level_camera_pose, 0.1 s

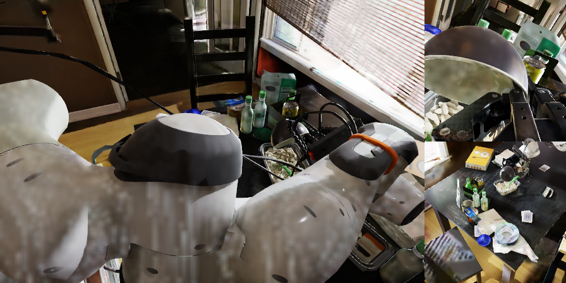R 274 459 573, -30 15 94, 85 -41 34, 9. Camera 631, -2 65 76, 100 2 0
R569615393470515594585459534009

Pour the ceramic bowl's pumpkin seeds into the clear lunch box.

R568615393470517594585459534000
